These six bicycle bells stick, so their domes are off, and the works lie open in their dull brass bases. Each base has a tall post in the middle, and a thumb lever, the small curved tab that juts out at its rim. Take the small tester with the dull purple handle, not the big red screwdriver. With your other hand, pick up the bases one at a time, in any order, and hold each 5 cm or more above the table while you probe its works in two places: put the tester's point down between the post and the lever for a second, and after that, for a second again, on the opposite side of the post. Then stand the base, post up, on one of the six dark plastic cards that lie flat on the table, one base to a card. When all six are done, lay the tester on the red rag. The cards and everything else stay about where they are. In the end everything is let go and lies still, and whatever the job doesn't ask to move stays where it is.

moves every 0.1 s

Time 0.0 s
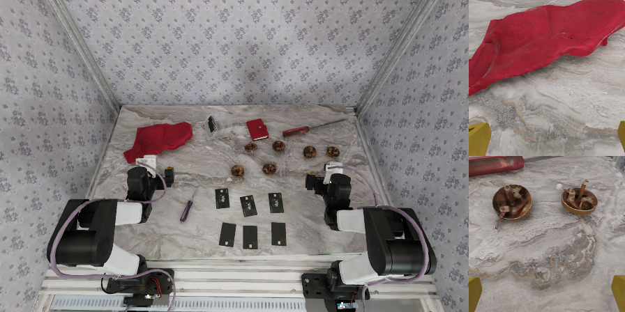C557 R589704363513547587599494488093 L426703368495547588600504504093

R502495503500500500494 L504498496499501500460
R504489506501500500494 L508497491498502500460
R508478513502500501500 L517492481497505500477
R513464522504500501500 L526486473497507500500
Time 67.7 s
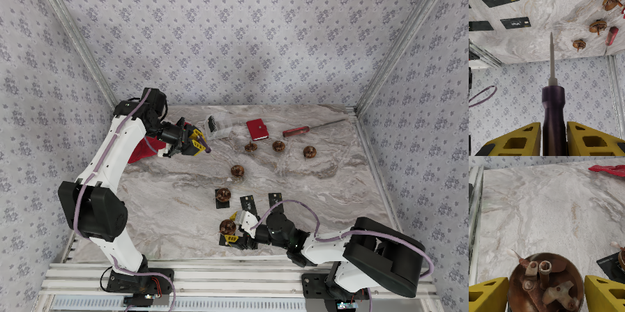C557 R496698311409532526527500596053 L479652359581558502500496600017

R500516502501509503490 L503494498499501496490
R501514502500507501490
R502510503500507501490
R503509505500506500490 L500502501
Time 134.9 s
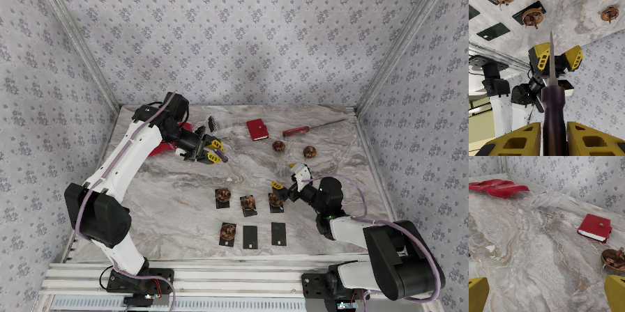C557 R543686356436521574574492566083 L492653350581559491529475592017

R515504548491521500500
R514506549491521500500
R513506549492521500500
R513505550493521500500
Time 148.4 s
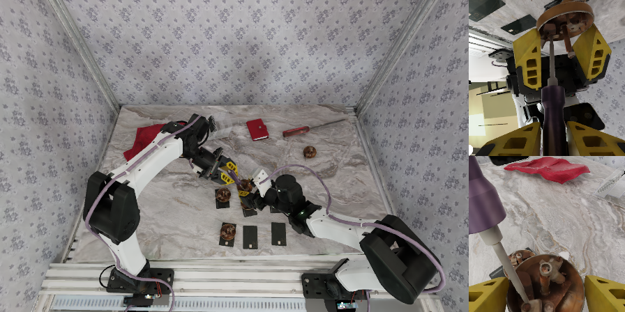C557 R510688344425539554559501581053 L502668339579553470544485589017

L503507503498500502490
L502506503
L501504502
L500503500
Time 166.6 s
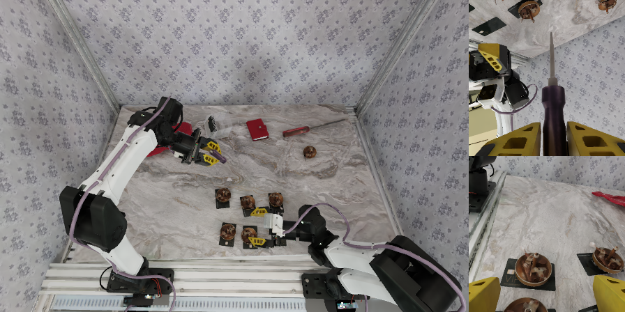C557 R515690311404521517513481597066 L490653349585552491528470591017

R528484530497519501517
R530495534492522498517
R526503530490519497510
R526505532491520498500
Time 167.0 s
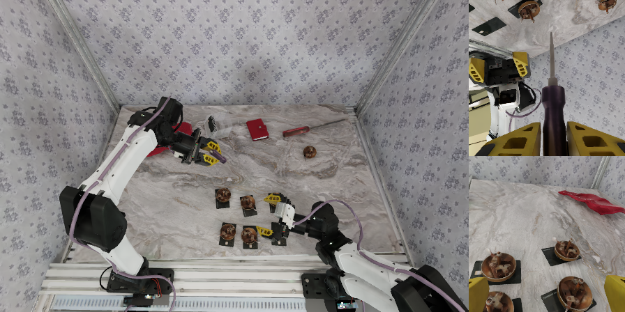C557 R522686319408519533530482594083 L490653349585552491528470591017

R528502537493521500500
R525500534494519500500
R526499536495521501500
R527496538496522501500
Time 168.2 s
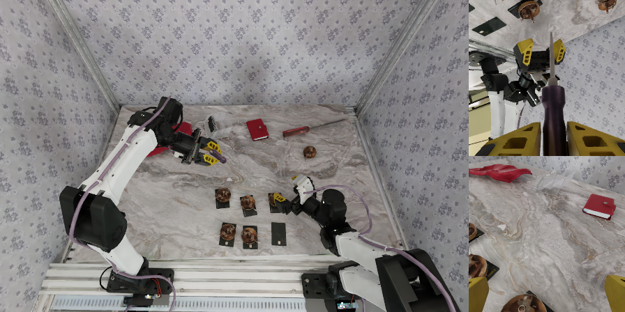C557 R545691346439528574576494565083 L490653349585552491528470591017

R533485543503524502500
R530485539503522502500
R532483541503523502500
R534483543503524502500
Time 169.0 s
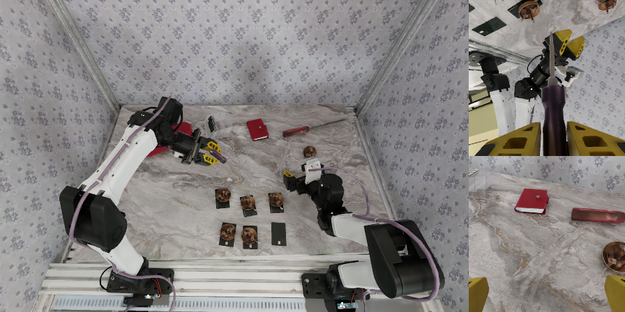C557 R560691365470531590594496533083 L490653349585552491528470591017

R536488538503524502500
R539492538502525502500
R536492536502523501500
R534494534503522501500
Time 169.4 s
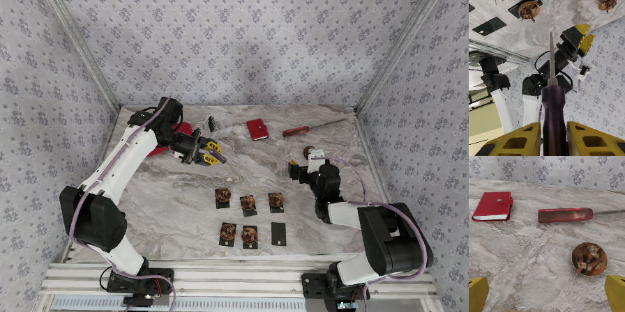C557 R568692374487533594599496514083 L490653349585552491528470591017

R531496530503520501500
R530499528502519501500
R528496525503518501500
R525494522504516501500
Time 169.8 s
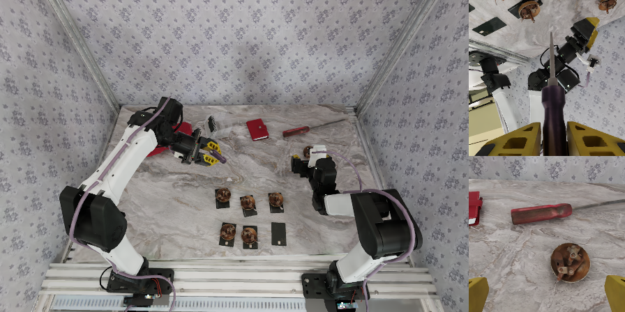C557 R573696380500535594600496501083 L490653349585552491528470591017

R522494519504513501500
R520494516504512501500
R518493515504510501500
R517492515505510501500
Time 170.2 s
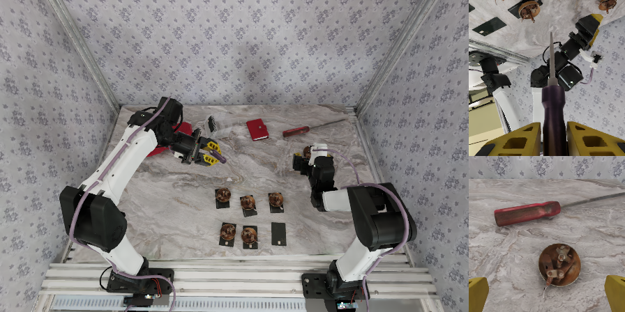C557 R576698383507536593600497494083 L490653349585552491528470591017

R516492515505509501500
R516493515504509501500
R515491513504508500500
R513489511505507500500
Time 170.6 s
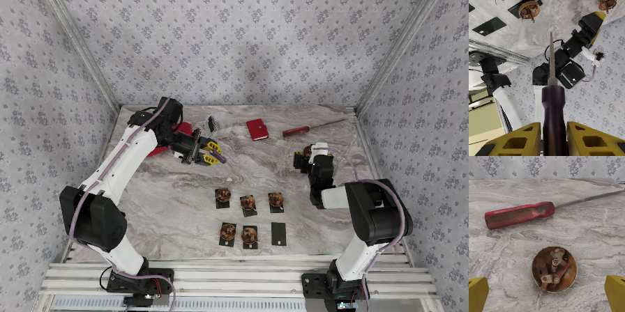C557 R578698385510535593599497491083 L490653349585552491528470591017

R512490509504506500500
R511490508504506500500
R510491508504505500500
R510491508504505501500
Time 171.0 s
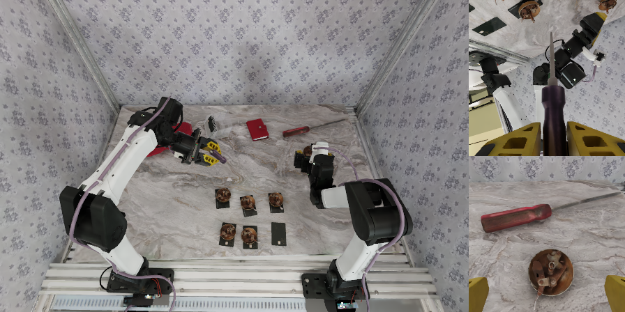C557 R579698385512534593599497488083 L490653349585552491528470591017

R509492507503504501500
R506494505502503500500
R502496502
R500499501
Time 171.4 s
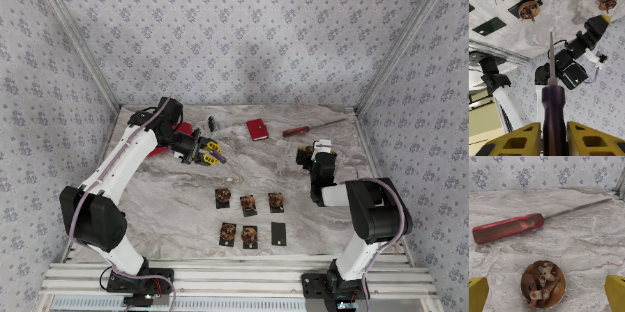C557 R581696387515532594599497485083 L490653349585552491528470591017

hold
hold
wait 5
R500505503500498500494
R500508506500497500494
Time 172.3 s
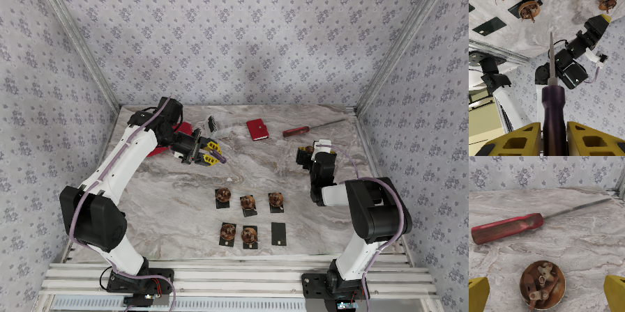C557 R581697387516532593599497485080 L490653349585552491528470591017

R500515513502494500500
R500516517503492500500
R499510515504492500500
R496505513504491499500
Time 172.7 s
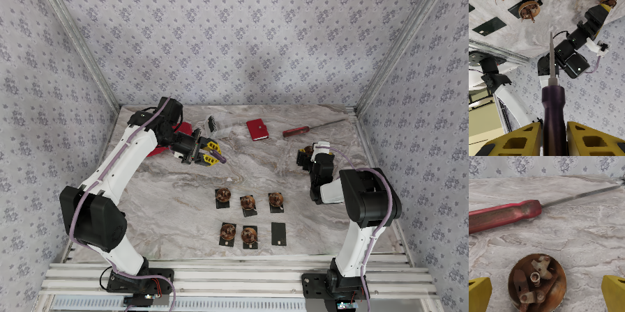C557 R583704391513534593599498487079 L490653349585552491528470591017

R494501513505491499500
R495503514505491499500
R496503509503492499500
R496504504502493499500
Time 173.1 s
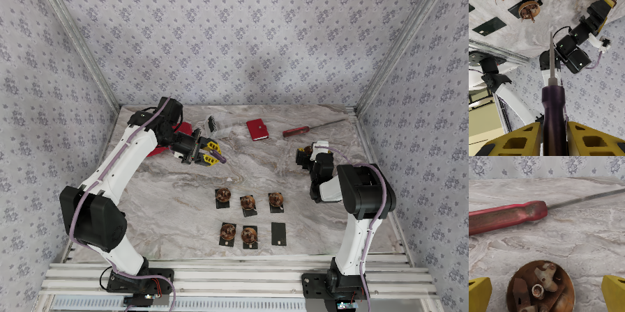C557 R583707394509531595600498491079 L490653349585552491528470591017

R495502503501494499500
R495504503501495499500
R497505502500496499500
R497506501499496499500
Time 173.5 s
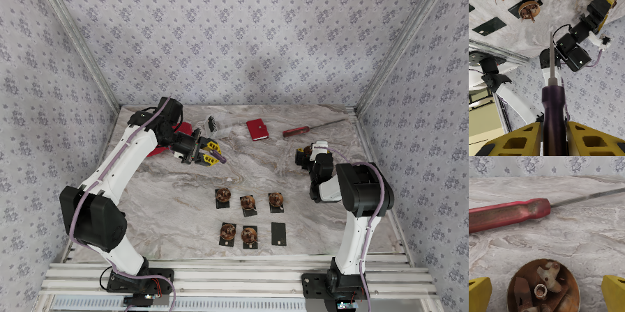C557 R582708395507531595600499493079 L490653349585552491528470592017

R497507500499496499500
R497506500499496499500
R498506500499497499500
R498502500500497499500
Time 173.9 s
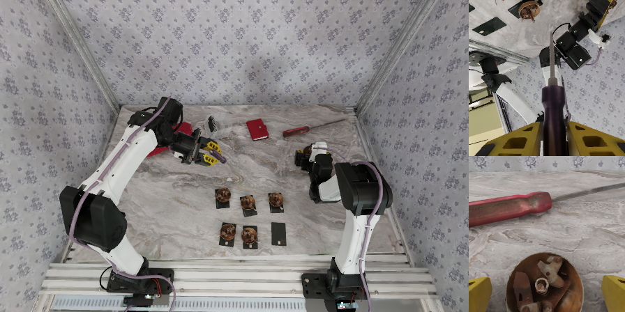C557 R582710395507533594600499493079 L490653349585552491528470592017

R498500500500497499500
R498500500500497499500
R498500500500497499500
R498500500500497499460
R499500500500498499460
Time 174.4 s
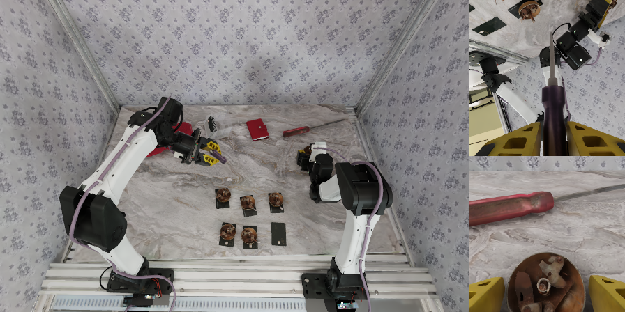C557 R582710395505533594600498495057 L490653349585552491528471592017

R499500500500499499479
R500500500501499499486
R500500500500500500486
R500500500500500500486
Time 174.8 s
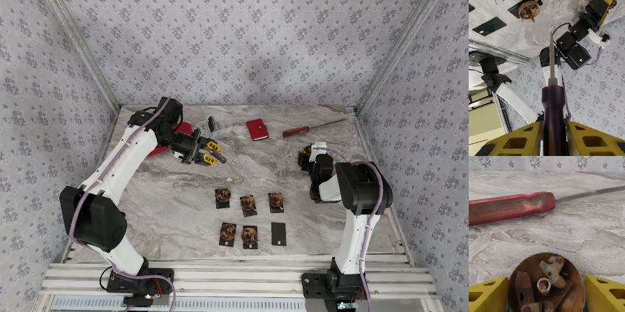C557 R582710395505532594600497496053 L490653349585552491528471592017

R500496499501500500490
R500492499
R497481498503498500490
R495469496504497500490
R489457492504493499490
R485446488503491499490
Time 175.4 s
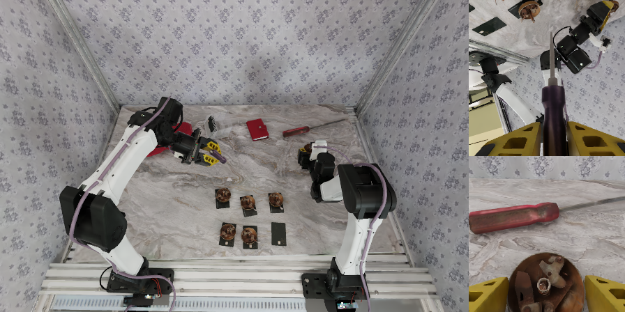C557 R580704395501530595600497500053 L490653349585552491528471592017

R485452487502490499490
R478463482498487498490
R472477476493483497490
R475489476491485497490
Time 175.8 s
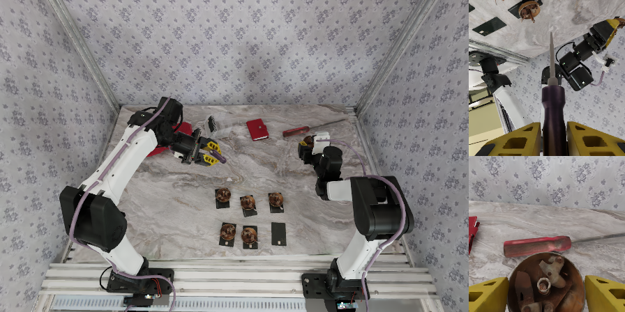C557 R575690392491527596599495511053 L490653349585552491528471592017

R471493473492482497490
R466498470491478496490
R459503465490475496490
R455502463491472495490
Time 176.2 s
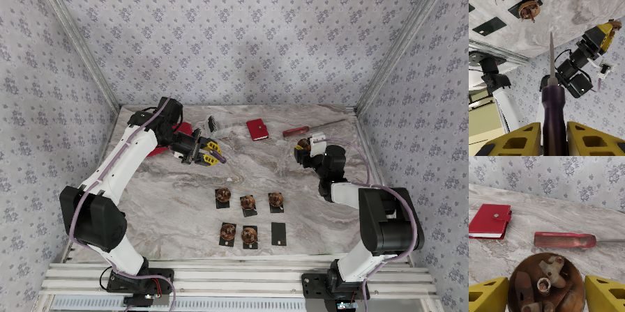C557 R569688387477532592596493527053 L490653349585552491528471592017

R452501462492471495490
R452503460491470495490
R453504459491470496490
R453503459491470496490
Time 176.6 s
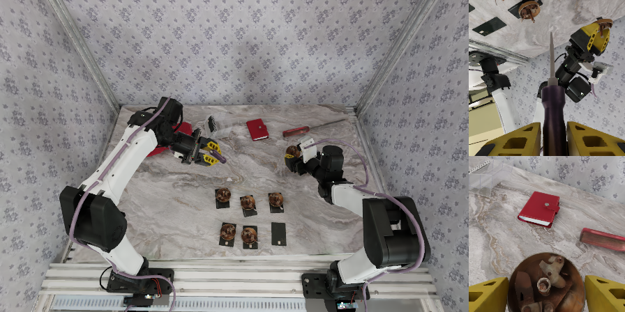C557 R555689378453541578583492555053 L490653349585552491528471592017

R454500460492471496490 L499501498502502500490
R453496461492470496490 L499502496504503500490
R454491462494470496490 L498505490508507500490
R455490462494470496490 L497507485511510500490
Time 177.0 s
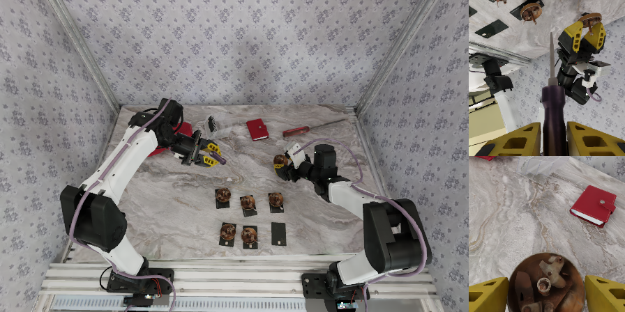C557 R543690370436548560565493575053 L490655348585552490530469590017

R456492460493470496490 L495507478517514500490
R457493458492471496490 L493506473521516500490
R458495457492471496490 L492504469523518499490
R460498456490471496490 L492503468525519499490
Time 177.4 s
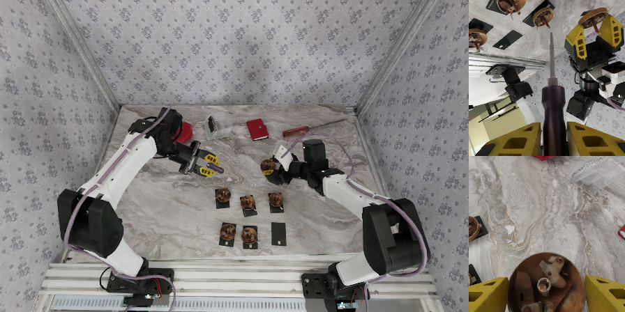C557 R530687362425553540542492590053 L487660342583554486541456580017

R461502455489471496490 L493505468525521499490
R462506454487471495490 L493507468525521500490
R474508461488478496490 L495503476520516500490
R477508462488480497490 L497503479518515500490
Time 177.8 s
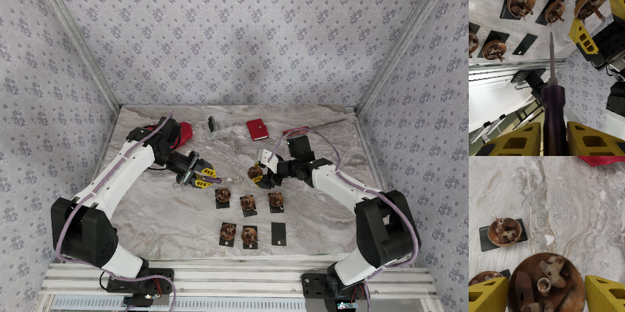C557 R519687355420558519519495598053 L486663334581557483553443562017

R480506463489482497490 L498502482517514499490
R479504466489482497490 L499503482515513500490
R480502466490483498490 L502503486512512500490
R484502469490486498490 L505501491511511500490
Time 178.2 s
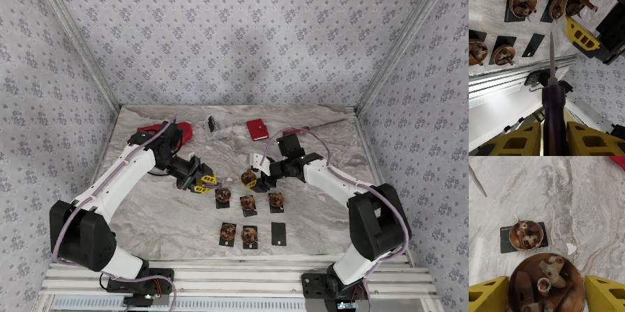C557 R513689351420560505504497600053 L486665331579558481559436549017

R488502470490488498490 L506501493509510500490
R490501473490490499490 L505501496507508500490
R494500477491492499490 L505501499505506500490
R497499479491495500490 L506501502503505500490
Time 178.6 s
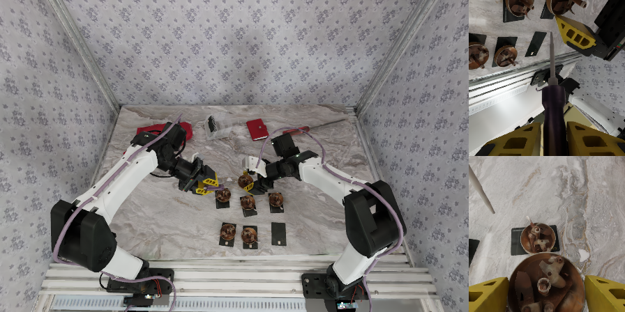C557 R510689348421562499498498600053 L487666330578559479562434543017

R498499480491496500490 L508502504502505500490
R497498481491496500490 L509500506502505500490
R498498481492496500490 L509498507503505500490
R497498482492497500490 L506496504503504500490
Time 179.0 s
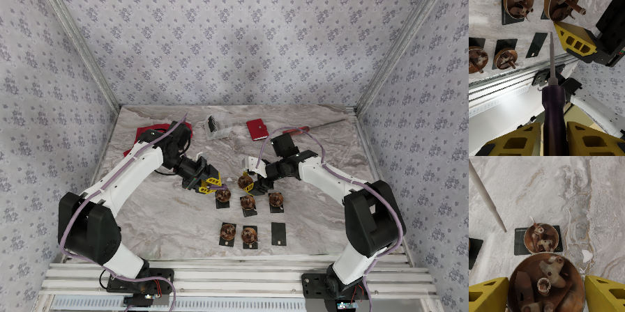C557 R510689347421562497496500600053 L489667331577559476563434541017

R498499484492497500490 L504496502503503500490
R499499488494498500490 L502496500502502500490
R501499493496499500490 L502496500
R501500496 L502496500502502500490
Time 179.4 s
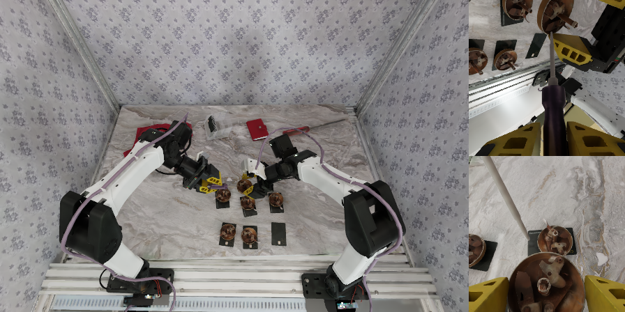C557 R510689344421561492494506600053 L489667332577560476564434540017

L502496500
L502497500
hold
hold
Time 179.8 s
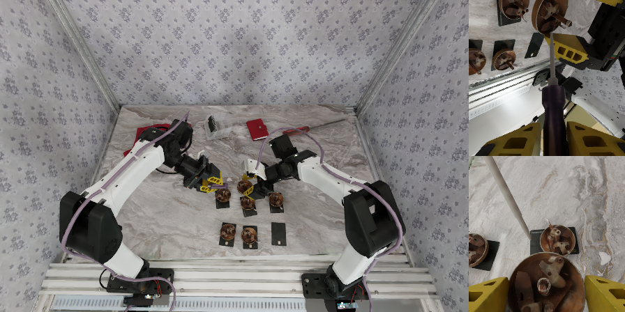C557 R510689343421561491494507600053 L490666332577560476564433538017

hold
hold
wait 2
L506502499499502500490
L513505497498505500490
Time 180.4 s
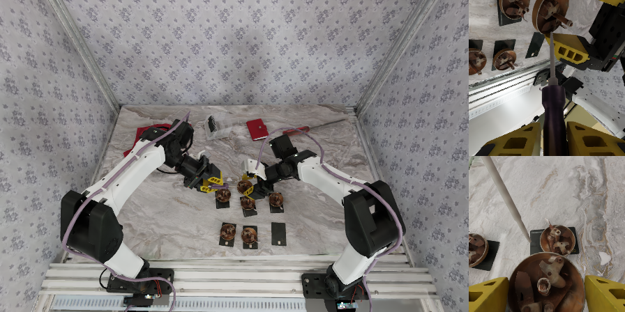C557 R510689343421561491494507600053 L491667331576560475565434538017

L517509499497506500490
L517511501496505501490
L510507502497503500490
L508506504
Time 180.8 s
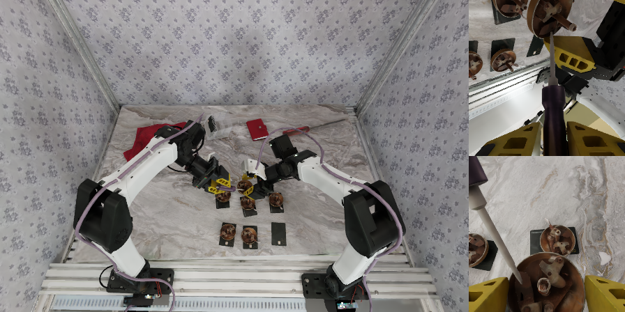C557 R510689343421561491494506600053 L496670332573560468568436536017

L506505505498501500490
L507505506
L506504505
L505504503498501500490
